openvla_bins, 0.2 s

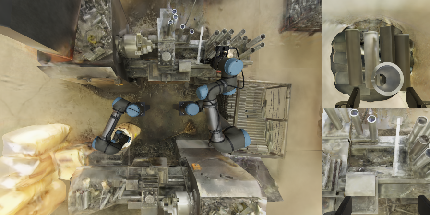R 346 -354 784, -3 -53 85, 100 -2 2, 87. L -634 456 1672, -7 3 100, -79 -62 -3, 66. Camera 2137, 1 4 -100

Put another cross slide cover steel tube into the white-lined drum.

128 128 128 128 128 128 255 128 128 112 130 128 128 193
